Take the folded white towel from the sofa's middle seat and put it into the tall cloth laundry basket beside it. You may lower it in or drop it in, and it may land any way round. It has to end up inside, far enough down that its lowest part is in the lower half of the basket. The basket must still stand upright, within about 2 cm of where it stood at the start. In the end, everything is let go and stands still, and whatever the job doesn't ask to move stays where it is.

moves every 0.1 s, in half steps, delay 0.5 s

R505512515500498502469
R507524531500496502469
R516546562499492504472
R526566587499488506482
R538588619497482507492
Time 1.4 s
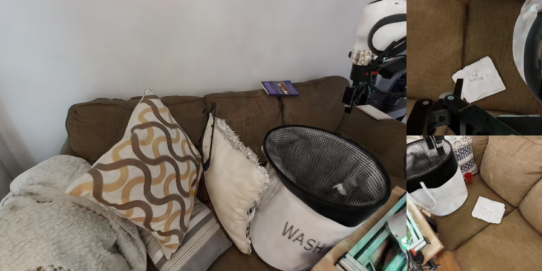C534 R646580417524597496415519450088e670472315

R544602643497480507500
R546614659497478507500
R543622665495478505500
R539632662495478507500
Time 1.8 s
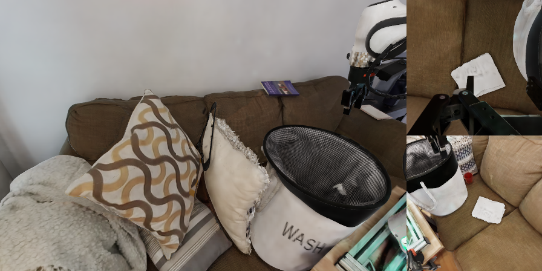C534 R646583421522598497416517449062e669472319

R534640659495478509500
R531648651495478509500
R530654643497478509500
R526660636498476511500
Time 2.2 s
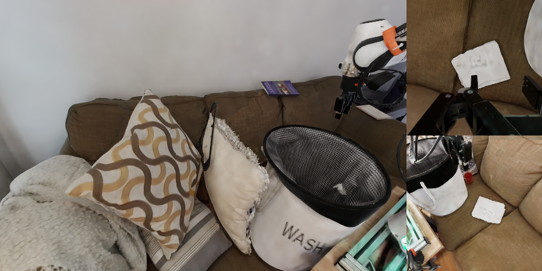C534 R652599440517599500421513440058e663473341

R523666628498476511500
R519674616498476512500
R516678611500478512500
R513684601500478514500
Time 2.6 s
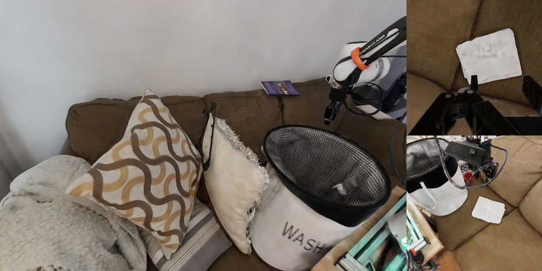C534 R657617457513599500426509433058e657480364

R509688594500478514500
R506690584502482514500
R504694576502486512500
R501684567504490510500
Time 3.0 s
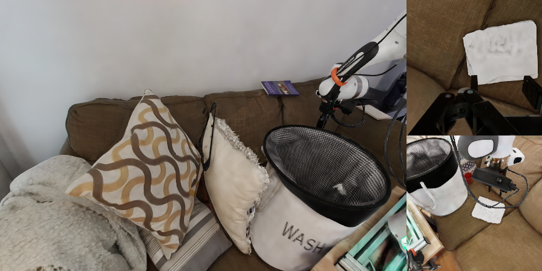C534 R662644473508600499436504424058e657498388

R500674559503494508500
R499652555505496505500
R498632551505498503500
R500600547505498503500
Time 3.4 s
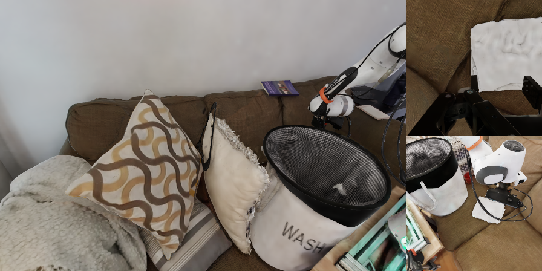C534 R664667480504600498442501418058e661517401

R499576543505500503500
R500546538505500503500
R499524533
R500508526
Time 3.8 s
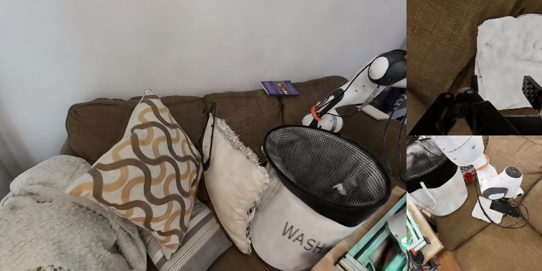C534 R664692484501600497445499417058e663539409

R500502522
R499500518
R500502510
R500504502
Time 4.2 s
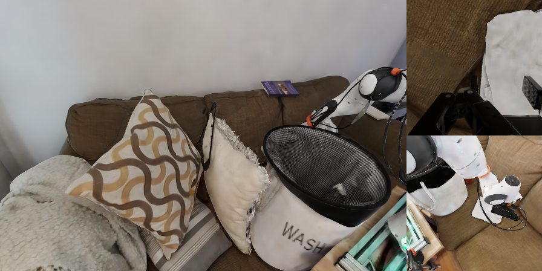C534 R664704487501600499445500417058e663551410

R500504498
R497502496
hold
hold
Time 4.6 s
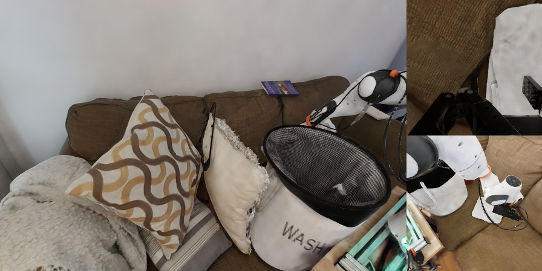C534 R664703490501600501444501417058e664553410

hold
hold
hold
R500504500
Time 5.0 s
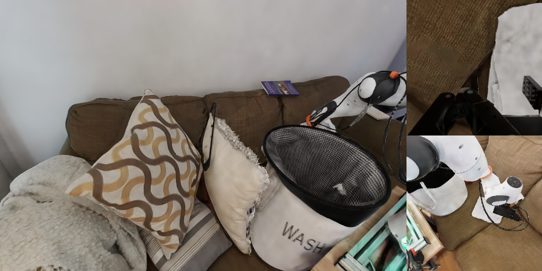C534 R664704490500600500445500417058e664554410

R500510500
R500514500
R500518500
R500522502
R500522502
R501522504
R501522504
R501522504
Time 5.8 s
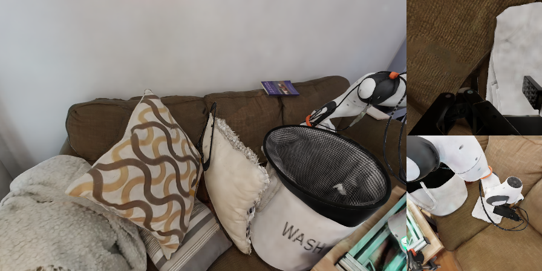C534 R664705489500600499445499417058e664555410

R501522504
R501522504
R501520506
R501522506
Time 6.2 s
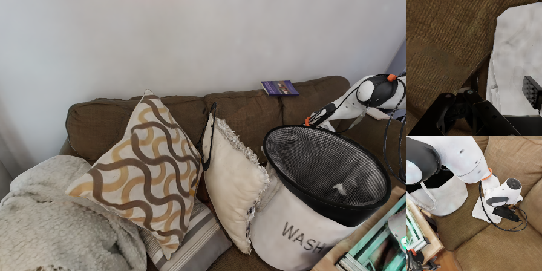C534 R664707489500600499445499417058e664557410

R501522506
R501522506
R501522504
R501522504
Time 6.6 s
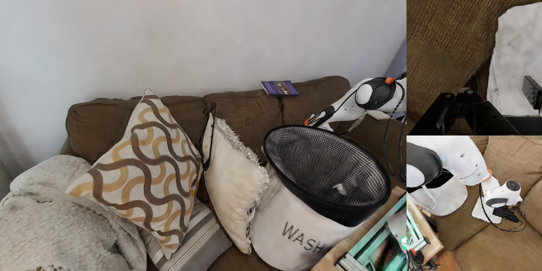C534 R664710489500600499445499417058e664560410

R501522504
R501522506
R501522506
R501522506
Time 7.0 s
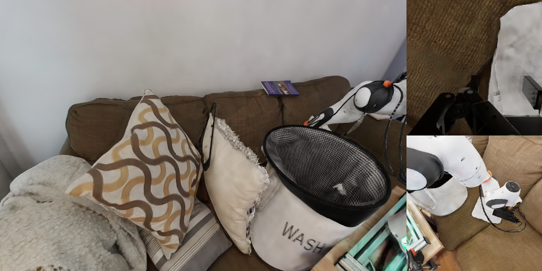C534 R664713489500600499445499417058e664563409

R501522506
R501524506
R500500500500500500500
hold
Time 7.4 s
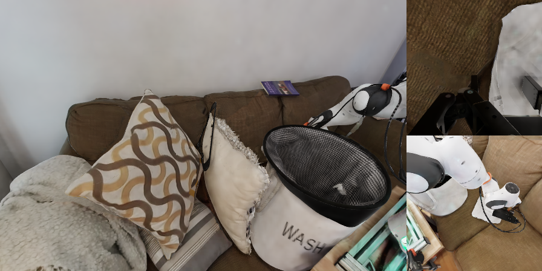C534 R664716489500600499445499417058e664566409

hold
hold
R500500498500500500460
R500500498500500500460
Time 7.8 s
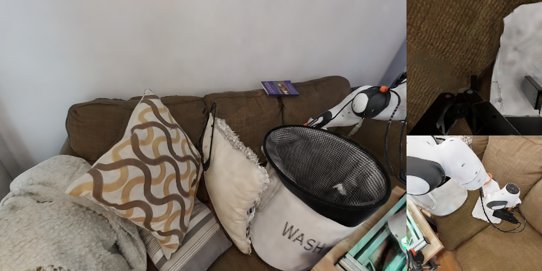C534 R664716489500600498445498417058e664567408

R500502500500500500460
R504506497500500500460
R505508495500500498465
R502510489500500498475
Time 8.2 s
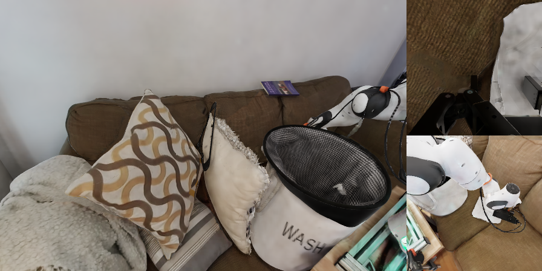C534 R664716489500600498445498417056e664567408

R500510488500500498485
R501508492500500498492
R501506494500500498492
R501504494500500498492
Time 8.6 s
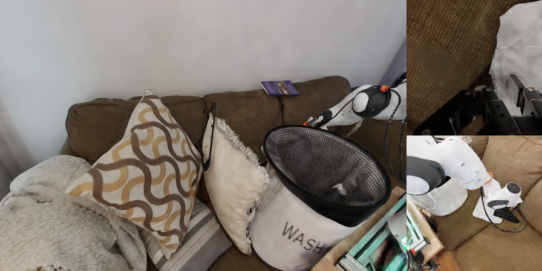C534 R664715490499600499444498417016e664567409

R501504494
R501504494
R501504496
R501504496
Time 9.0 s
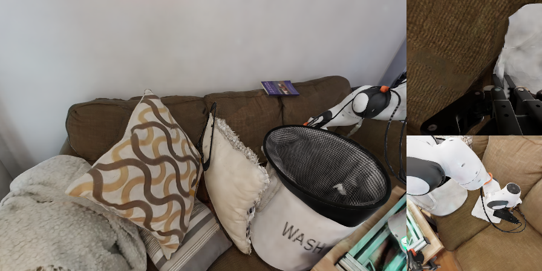C534 R664716490499600498444498417009e664567409

R501504496
R501504496
R501504496
R501504496
R501504496
R501504496
R501504496
R501504496
R499490492
R496478488
R493448483
R490418475
R487376470
R487338468
R485304460
R484282450
R482274442
R481272434
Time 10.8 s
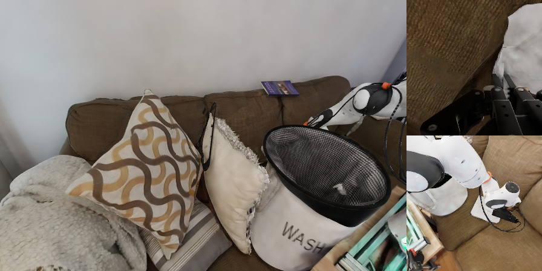C534 R663713488499600498445498417009e664562409

R480274428
R481278424
R483280422
R485282423
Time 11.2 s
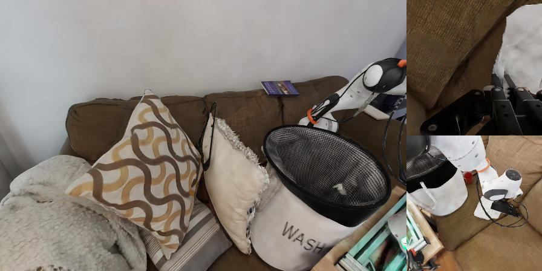C534 R660688485499600498445498416009e662537408

R486282425
R486284425
R486284427
R486286427502502498492
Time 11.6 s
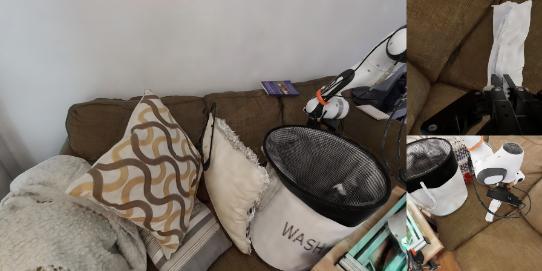C534 R656660480499600499445499416009e661512398

R484288430
R484292430
R484294430
R485296432
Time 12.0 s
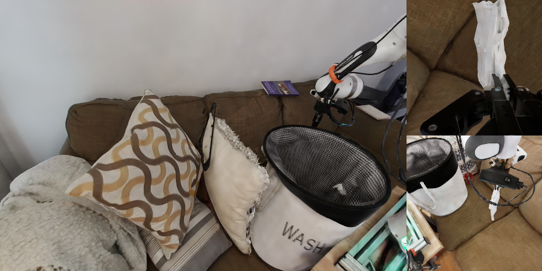C534 R653636474499600498445498416009e661494385

R483298434
R483300434
R481302436
R478302443
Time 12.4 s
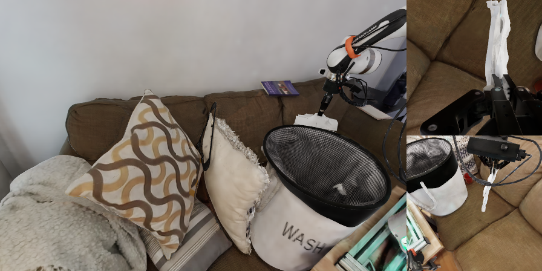C534 R649604467499600499446499416009e661479364

R474302441
R470304438
R461314425
R453322412502506500492
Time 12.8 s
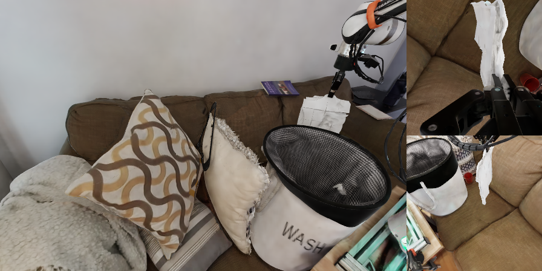C534 R647580460500600499446499416009e661473348

R444340394
R435354377
R428380360
R424400346
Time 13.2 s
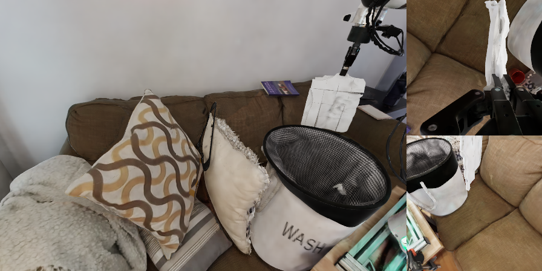C534 R644553452501600499446500416009e662471334

R420428337
R421452329
R422478324
R424494322
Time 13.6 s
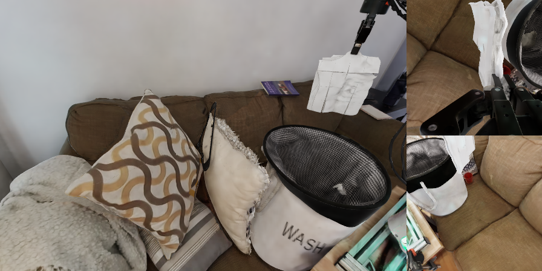C534 R633529435501600499446500416009e662471320

R429518325502506502492
R431538329502506502492
R443578349502506502492
R454610368504506501492
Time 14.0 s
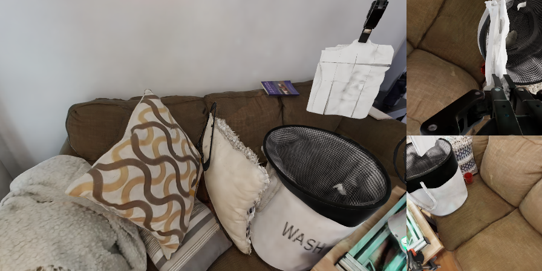C534 R619520413501600499447500415009e665474306

R473644409504508501492
R485666444507508503492
R498666474507508503492
R505656491507508505492
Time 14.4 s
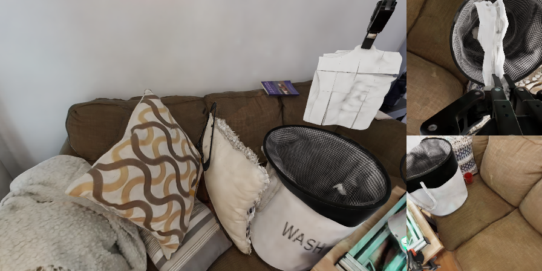C534 R608523391501600498447499415009e668479293

R508624499507508505492
R506596499507508505492
R502552500507506505492
R498520500507506505492
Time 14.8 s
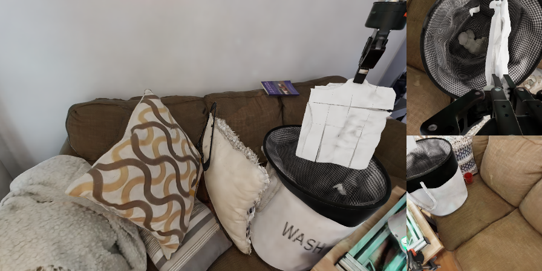C534 R601547376503600497447499415009e672485284

R496500503507504505492
R494494503507504505492
R496492501507504505492
R496494501507504505492
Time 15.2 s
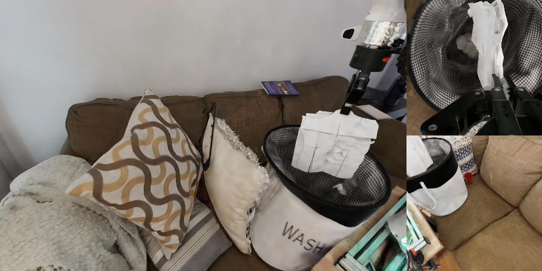C534 R603565376503600497446499416009e673486282

R498494500507504503492
R500498500504504501492
hold
hold
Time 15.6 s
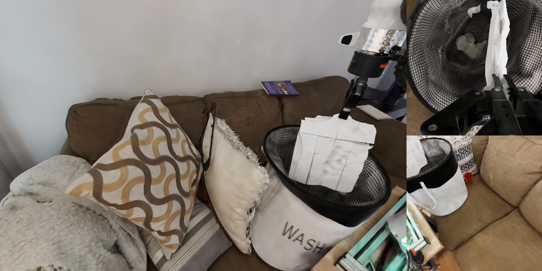C534 R602566376502600498446499416009e674486282

hold
hold
hold
hold
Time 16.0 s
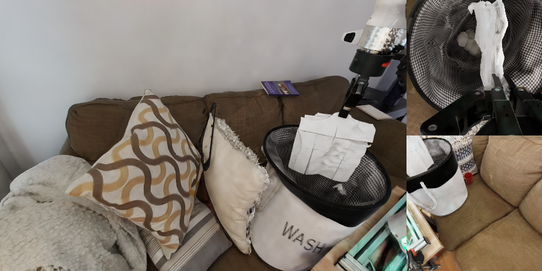C534 R602565376501600500445501417009e674487280

hold
hold
hold
R498500502500500500540
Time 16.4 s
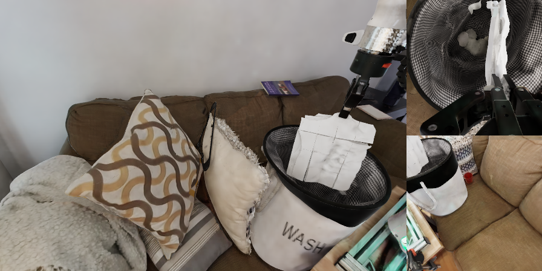C534 R602565376501600501445501417009e675488279

R498498502500500500540
R498498502500500500540
R500498500498500500540
R500486500498500500540
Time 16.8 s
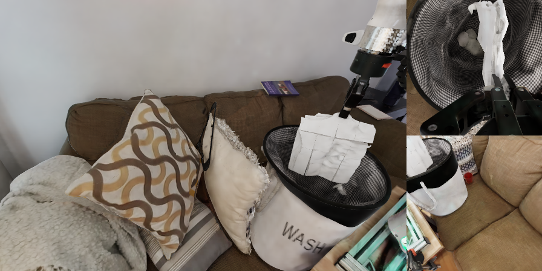C534 R602565376501600501445501417009e675488279

R500474500498500500540
R500446500498500500540
R502424500498500500532
R508414497498500498522
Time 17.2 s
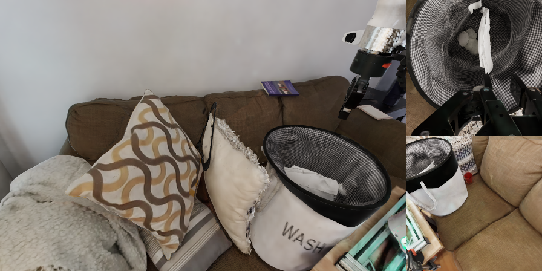C534 R602565376501600501445501417039e675488280

R513412496497500496513
R518436497499500494500
R520460499499500492500
R522480498499502492500
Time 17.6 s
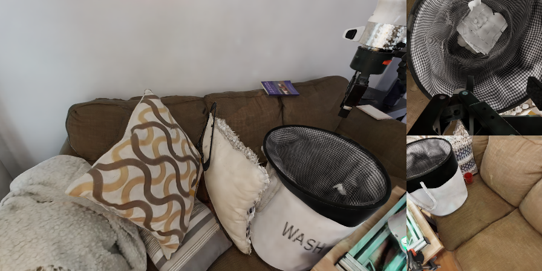C534 R601561376499600501445500417075e675488280

R524488498499502492500
R524490496497500492500
R524490496497500492500
R518490497499500494500
